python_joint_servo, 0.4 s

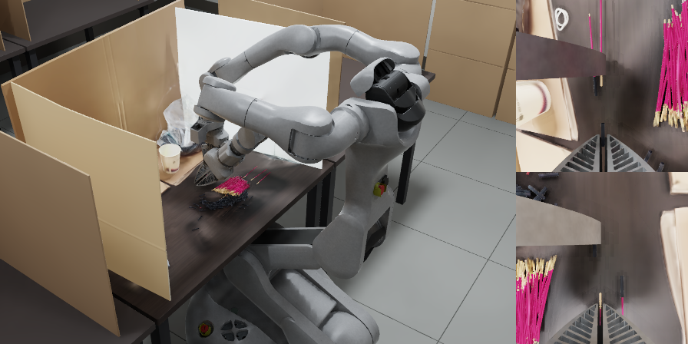R joints 19 2 -149 -54 77 -23 51, 590 -46 28, 0 10 -100, 100 -1 0, 1. L joints -14 9 125 -103 -90 62 40, 577 34 37, 65 7 -76, -76 7 -64, 3. Camera -581 1275 1230, 49 -67 -56, -81 -59 0
right.servo_j([0.339, 0.029, -2.606, -0.948, 1.350, -0.395, 0.888])
right.gripper.move(0.001)
left.servo_j([-0.237, 0.165, 2.177, -1.794, -1.578, 1.077, 0.700])
left.gripper.move(0.003)

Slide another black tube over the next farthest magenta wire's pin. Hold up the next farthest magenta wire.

right.servo_j([0.320, 0.053, -2.598, -0.914, 1.353, -0.402, 0.900])
right.gripper.move(0.000)
left.servo_j([-0.223, 0.085, 2.202, -1.729, -1.640, 1.052, 0.755])
left.gripper.move(0.000)
